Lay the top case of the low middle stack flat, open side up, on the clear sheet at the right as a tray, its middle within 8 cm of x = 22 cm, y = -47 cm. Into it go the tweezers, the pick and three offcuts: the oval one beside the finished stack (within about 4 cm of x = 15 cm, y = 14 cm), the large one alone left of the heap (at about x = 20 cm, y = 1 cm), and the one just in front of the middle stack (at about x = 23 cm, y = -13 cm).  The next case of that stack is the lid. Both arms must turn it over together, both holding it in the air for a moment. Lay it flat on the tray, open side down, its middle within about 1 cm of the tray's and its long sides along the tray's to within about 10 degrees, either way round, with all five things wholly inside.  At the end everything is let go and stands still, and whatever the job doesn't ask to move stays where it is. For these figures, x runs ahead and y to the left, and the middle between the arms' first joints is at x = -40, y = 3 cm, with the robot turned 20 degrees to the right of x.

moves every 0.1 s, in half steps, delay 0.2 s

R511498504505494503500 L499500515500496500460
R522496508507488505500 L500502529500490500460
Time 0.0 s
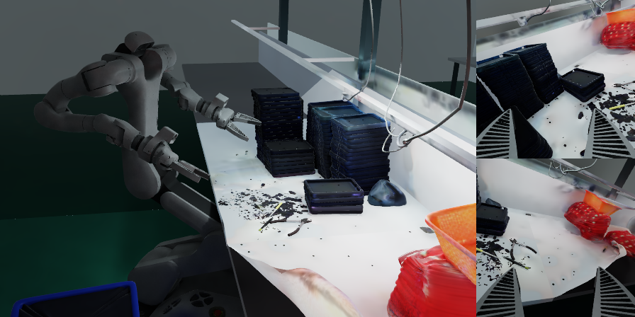C520 R473660637587539470481469407119e330620713 L519654757588535467456527414118e404594856

R541488510511480506500 L500502549502484500460
R552486513514474509500 L498502560502480500468e445506483
R562476513516470509500 L496502568500476502475e436508479
R568472514516468507500 L498504574500474502495
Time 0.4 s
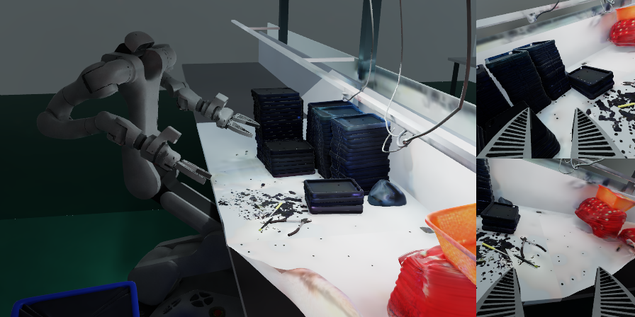C520 R477661639587546482493475403119e336632704 L519654764590535474463528411057e401593855

R570472512516468507500 L498502576502474500500
R570476510516468509500 L498504574502476502500
R570476510515470511500 L498502574502476502500e449508474
R569476508515470513500 L496504577502476500500e447514471
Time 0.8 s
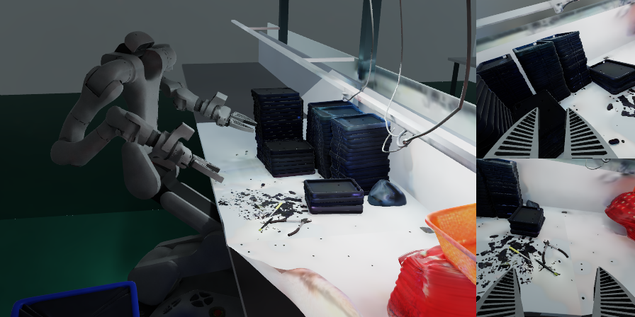C520 R488659644584553509517489402119e357652674 L519655778593535489478529407040e391594852

R572476511512472516500 L498502574500476500500
R572478511510476516500 L499502570500476500500
R572478511506480519500e577404342 L498504556500480500500
R570480514503484522500e570366330 L499502541500486500500e468522474
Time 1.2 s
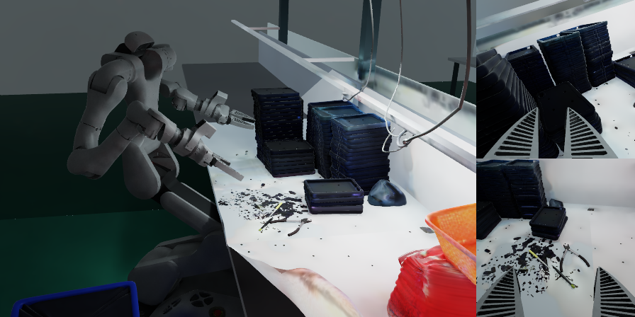C520 R502656649572561534539505408119e382650642 L518655795593535507495530405040e382596847

R574486513498490529460e583330327 L499504523500492502500e470518474
R582484509495492536460e617312340 L500502508
R590476501492500541460e647298364
R599466485486506542467e667290393
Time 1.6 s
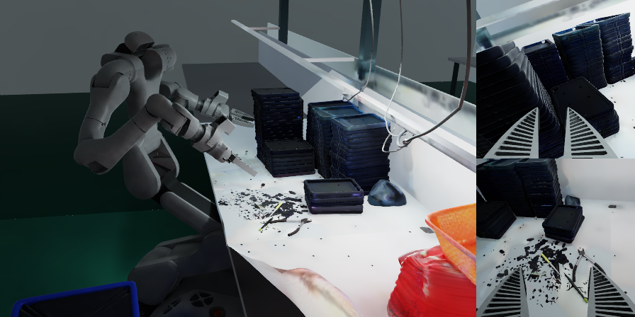C520 R511657659560566545549513414075e396636624 L518656800592536513502531405040e378599843

R604456471480514541475e678282425
R606448471474518540495e683272457 Le487506488
R609446475468522542500e693266495 Le485506487
R614442478462526543500e702260534
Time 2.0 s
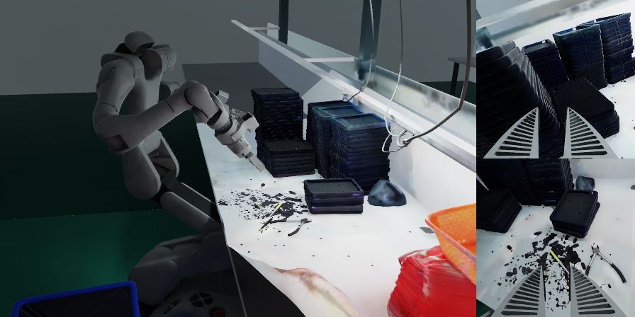C520 R521659666544578545548521415040e417615613 L518656800592536513501531405040e378600843

R621440480456528542500e704264575
R626440479451528537500e697268617
R630440478451526527500e672296645
R630442484456524516500e643334672
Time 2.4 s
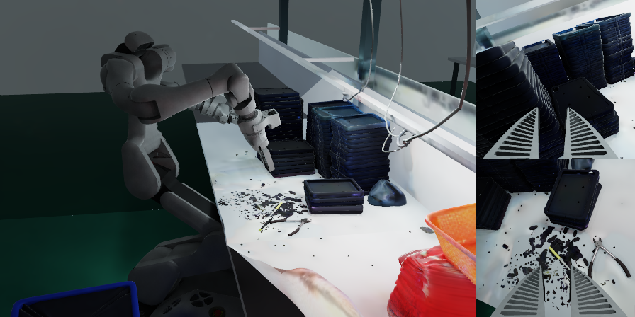C520 R530660671528589536538524411041e439595618 L518656800592536513502530405040e377600842

R621452503466520503500e603398666
R602472529479512496500e572460656 Le487504488
R579504536490508492500 Le487504488
R566522531495508487500
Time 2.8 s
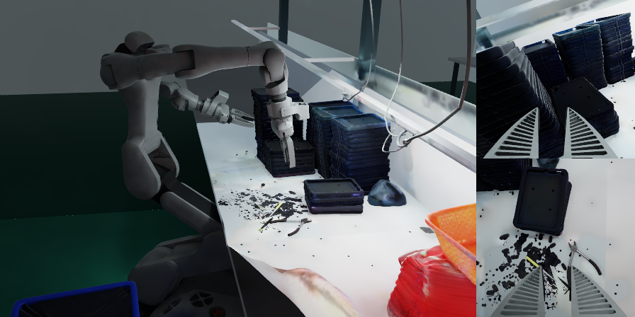C520 R552656669521597509522504402041e462573643 L518656799592536513501531405040e376601841

R559538518498510480500
R556546513501510475500
R547550500504508471500
R539546500506506470500e459534413
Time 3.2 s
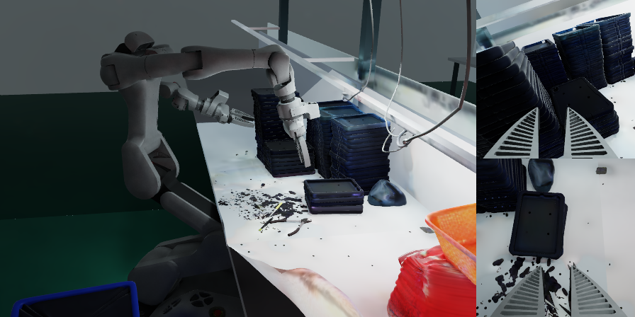C520 R565661674534594505516499401041e464576648 L518656800592536513502530405040e375601840

R524534499506506478500e466526438
R521528493502504481500 Le487504488
R519526494502502481500 Le487504488
R514526497503502485500
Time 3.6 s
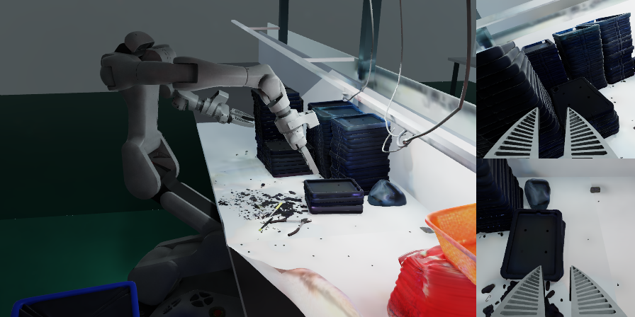C520 R571667674549587506513500401041e459581635 L518656800592536513501530405040e375601840

R511524494502504489500
R507518494502502491500
R505516495500502492500
R503514497501502494500
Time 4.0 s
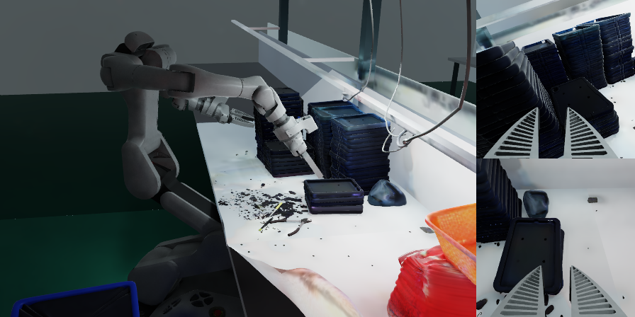C520 R575670674558581507512500401041e455586630 L518656800592536513502530405040e374602839

R503516497501502494500
R505514495501500494500
R505516495501500494500 Le490502490
R504512499 Le489502488
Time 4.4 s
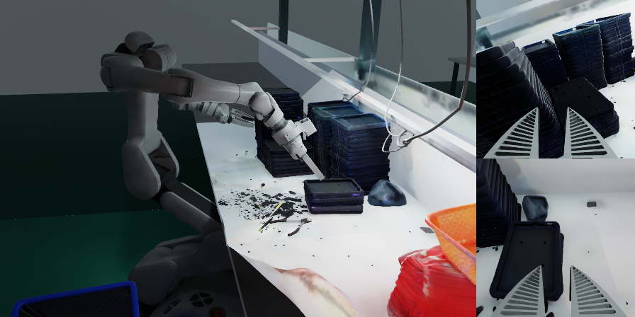C520 R577672674562578507511500401041e453589628 L518656800592536513502530405040e374602839

R498510500
R498506500
R498506500
R498506500
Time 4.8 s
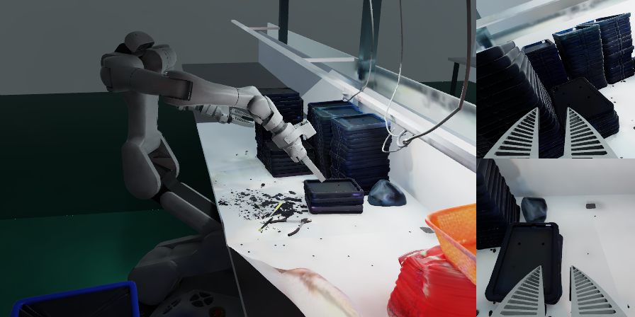C520 R577673674564577507511500401041e452590628 L518656800592536513502530405040e373603838

R498504500
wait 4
R511508502
R519516502500502500500
R531526503
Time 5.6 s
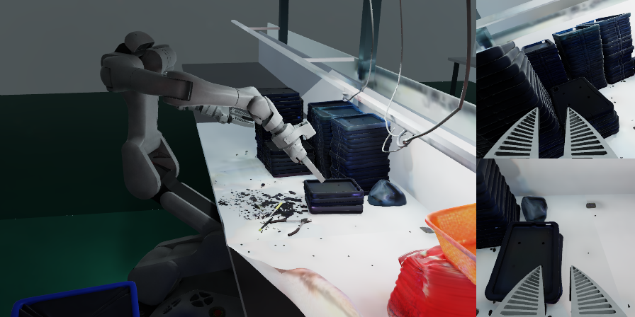C520 R577674674564577507511500401041e452591628 L518656800592536513502530405040e373603837

R541532508
R541536508500502500500
R533536509
R526532509
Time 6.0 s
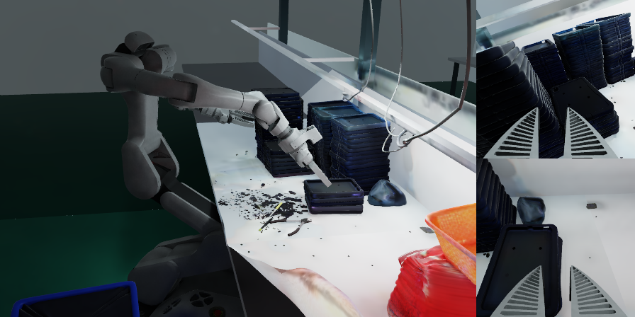C520 R584678674564576506510500400041e456594634 L518656800592536513502530405040e373603837

R520526508
R513524505
R511520504
R509516504
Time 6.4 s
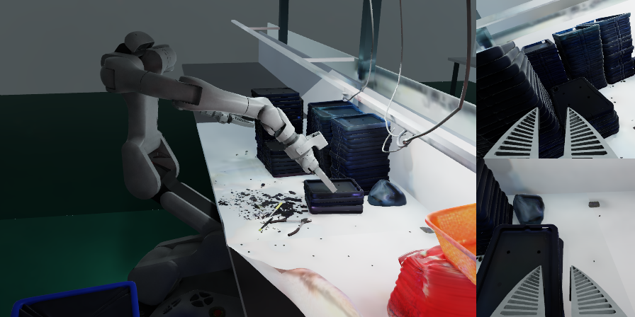C520 R589684674564577506509500400041e459597641 L518656800592536513502530405040e373603837

R507512505
R505508503
R504506501
R504506501
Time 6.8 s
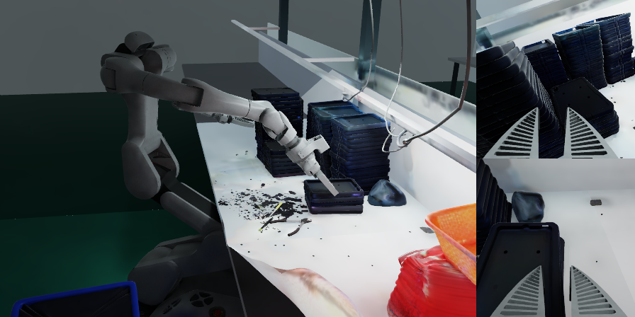C520 R590687675564577506509500400041e460599644 L518656800592536513502530405040e373603837

R504508501
R505510503e501516512
R505506503e500514508
R497506505502502502485
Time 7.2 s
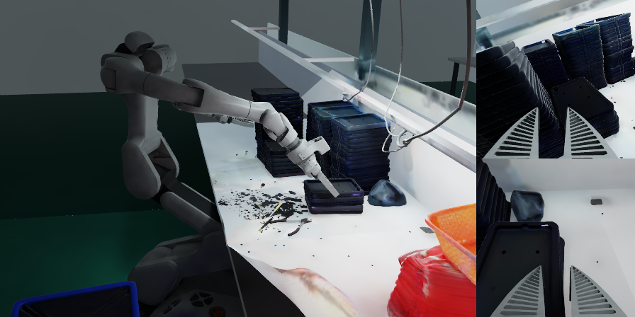C520 R591688675564576506509500400041e460600645 L518656800592536513502530405040e373603837

R498502502500502500485
R500498502500500500493
hold
hold
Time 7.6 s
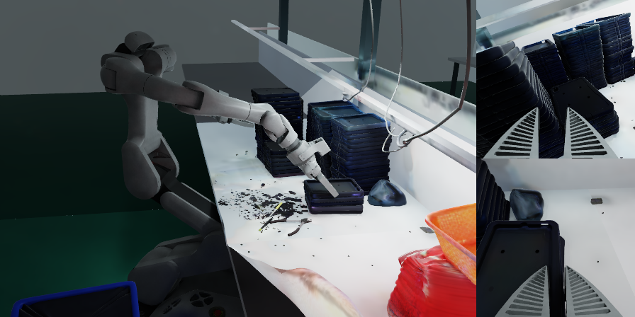C520 R591690675564577506509500400024e460602646 L518656800592536513502530405040e373603837

hold
hold
R500498500500500500475
R500500500500500500475
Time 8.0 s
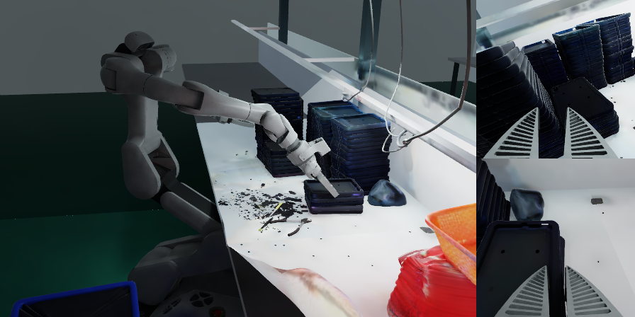C520 R591690675564577506509500400025e460602646 L518656800592536513502530405040e373603837

R500500500500500500486
R500500500500500500486
R500500500500500500486
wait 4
R500490498
R500480498
R499466484
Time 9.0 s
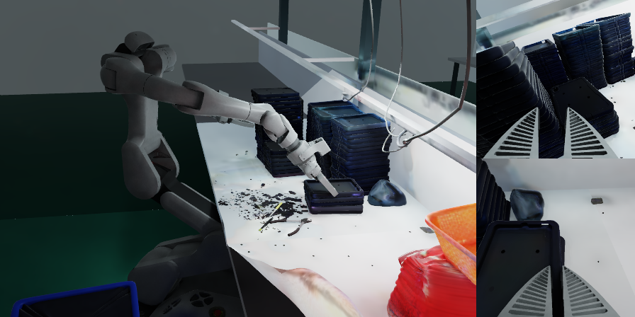C520 R591690675564577506509500400014e460602646 L518656800592536513502530405040e373603837

R494460471500504498490
R485472448500506498490
R478490435500506500490
R476498427500508500490
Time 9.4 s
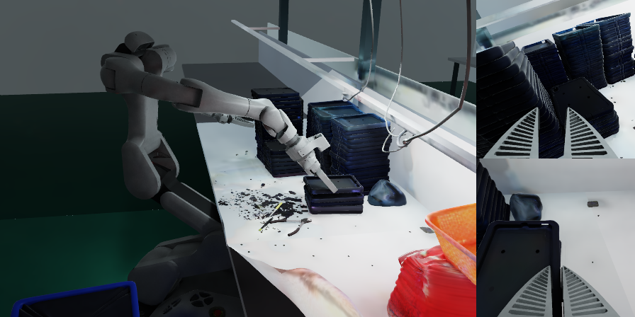C520 R589684671564577505508500400014e458599640 L518656800592536513502530405040e373603837

R476500427500508498490
R474502428500508498490e464512457
R474504426500508500490e465514459
R466516428500508502490
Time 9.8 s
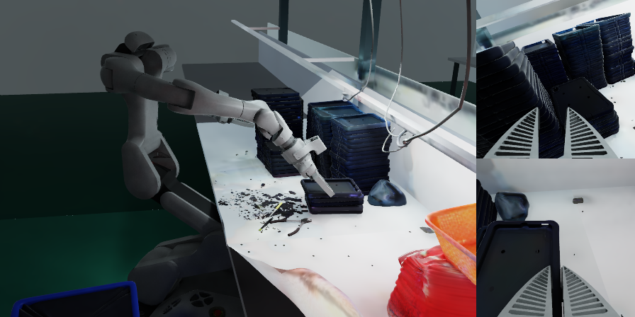C520 R585683660565576503504500400014e454598632 L518656800592536513502530405040e373603837

R466516428500506502490
R470508429500506500490
R471508431500506500490
R471508433500508500490
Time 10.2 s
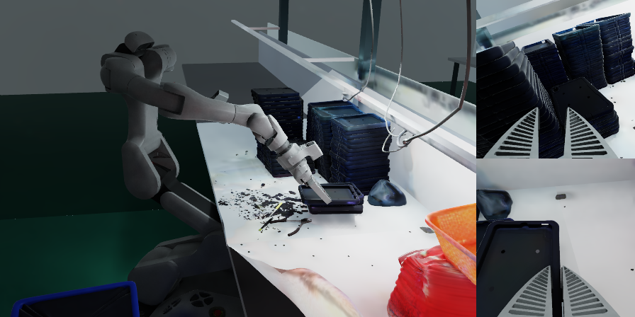C520 R579685645564577500499500400014e446599624 L518656800592536513502530405040e373603837

R473508430500508498490e464512473
R471508431500506498490e462514475
R464514430500506502490
R465516432500506502490
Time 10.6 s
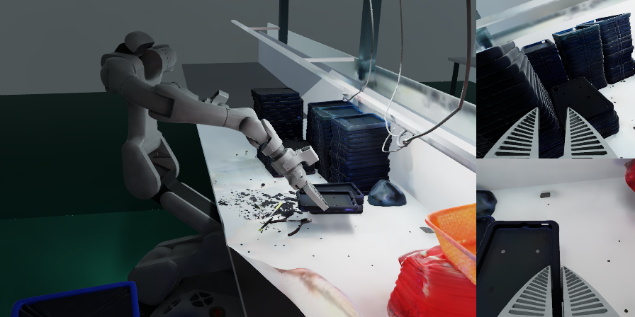C520 R574685631565576497495500400014e440600618 L518656800592536513502530405040e373603837

R471508433500506500490
R469510433500506500490
R469510433500508500490
R469510433500508500490
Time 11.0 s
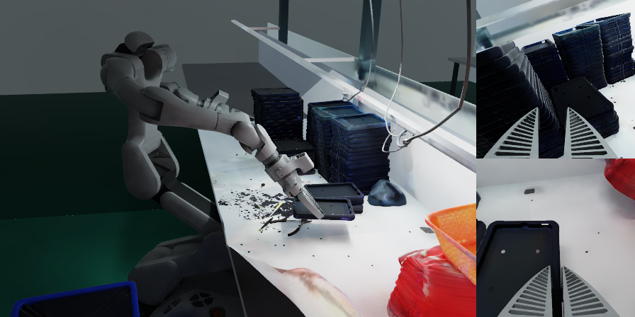C520 R569686620564576495491500400014e434600615 L518656800592536513502530405040e373603837

R469510433500506500490
R467512433500506500490e469514488
R469510431500506500490e469516490
R463520432500506502490
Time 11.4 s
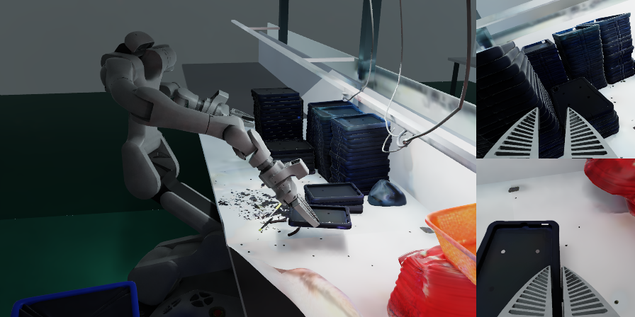C520 R563687606565576491486500401014e428601611 L518656800592536513502530405040e373603837

R463520432500506502490
R470522435500508500490
R472530436500508500490
R475546452
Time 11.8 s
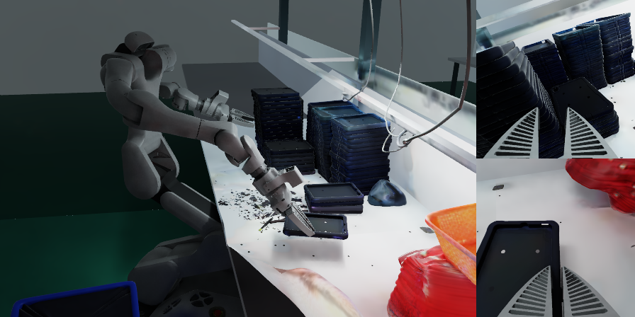C520 R557689593564576489482500402014e423602610 L518656800592536513502530405040e373603837

R482550465
R487546478
R492538491
R495534497
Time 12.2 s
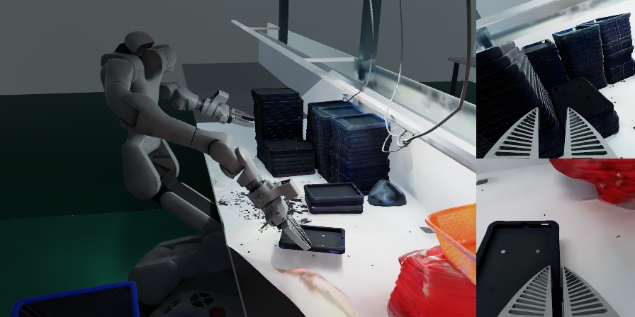C520 R554697585564576487480501402014e422605610 L518656800592536513502530405040e373603837

R496532501e502524510
R498528500e502522510
R493528504500502502490
R494520501
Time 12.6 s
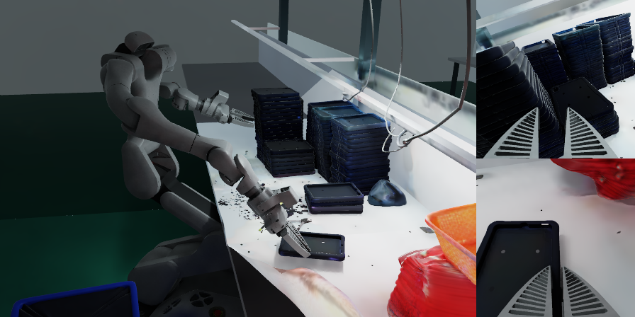C520 R554701584564576487480500402014e422608611 L518656800592536513502530405040e373603837

R498512500
R500512502
R500514502
R498516502
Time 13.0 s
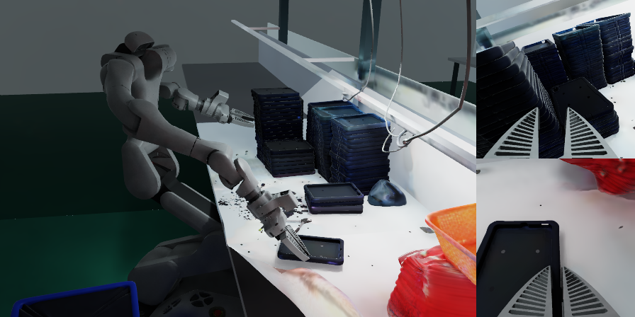C520 R553704585563576487479500402014e423609612 L518656800592536513502530405040e373603837

R498514502
R498510502
R498508502
R498506502
